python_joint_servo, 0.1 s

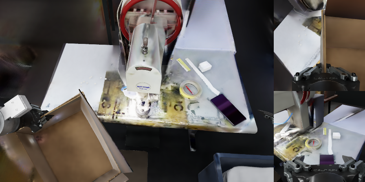R joints -128 28 104 113 64 -34 -35, 422 -436 231, 76 34 -55, 40 -92 0, 101. L joints 64 37 -21 -110 -69 14 30, 483 352 225, 49 -24 -84, -82 -46 -34, 9. Camera 120 89 860, 56 -7 -83, -13 -99 0
right.servo_j([-2.228, 0.497, 1.810, 1.981, 1.119, -0.587, -0.611])
right.gripper.move(0.101)
left.servo_j([1.117, 0.645, -0.366, -1.914, -1.211, 0.242, 0.529])
left.gripper.move(0.009)

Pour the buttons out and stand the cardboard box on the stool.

left.servo_j([1.141, 0.611, -0.342, -1.930, -1.220, 0.259, 0.518])
left.gripper.move(0.000)
